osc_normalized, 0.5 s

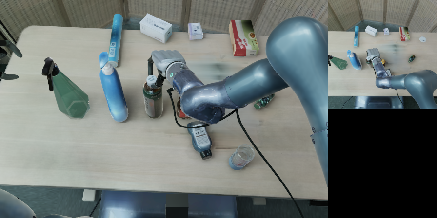R 442 87 204, -21 68 -70, 95 31 1, 30, tips -40 92 111, -60 120 132, -60 81 85, -71 68 75, -75 71 47. L 430 472 258, 17 -68 -71, 99 10 14, 58, tips -10 84 127, 3 134 140, 8 93 80, 28 73 79, 50 83 86. Camera 13 23 848, 46 3 -89, 7 -100 0

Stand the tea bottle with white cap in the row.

[-0.001, -0.004, 0.003, 0.000, 0.000, 0.000, -0.41, -0.033, -0.060, 0.063, -0.001, 0.090, 0.007, 0.000, 0.000, 0.000, 0.000, 0.000, 0.000, 0.000, 0.000, 0.000, 0.000, 0.000, 0.000, 0.000, 0.000, 0.000, -0.30, 0.000, 0.000, 0.000, 0.000, 0.000, 0.000, 0.000, 0.000, 0.000, 0.000, 0.000, 0.000, 0.000, 0.000, 0.000]
